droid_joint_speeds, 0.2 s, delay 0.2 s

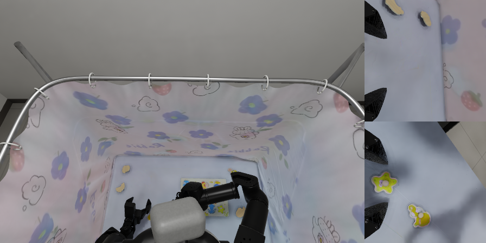R joints -65 -28 110 -120 -12 37 42, 150 52 33, -33 33 -88, 71 70 0, 70. L joints 61 37 -1 -143 32 20 26, 251 230 88, 76 -8 -64, -10 -99 0, 88. Camera 77 -24 1343, 49 1 -87, 1 -100 0

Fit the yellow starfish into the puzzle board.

[0.02, 0.01, 0.06, 0.17, 0.07, -0.19, 0.02, 0.69, 0.00, 0.00, 0.00, 0.00, 0.00, 0.00, 0.00, 0.05]
